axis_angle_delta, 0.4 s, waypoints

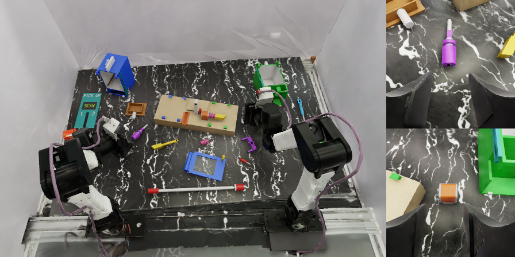R 432 -215 65, 93 14 -35, 15 -99 0, 53. L 326 295 38, 71 -59 -39, -62 -78 5, 50. Camera -184 18 967, 51 1 -86, -2 -100 -3

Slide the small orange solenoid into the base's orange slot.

right position: 0.0 0.0 0.0; gripper: 5.2
left position: 0.2 -0.1 1.2; rotation: 0.22 -0.91 -0.36 3.6; gripper: 5.1
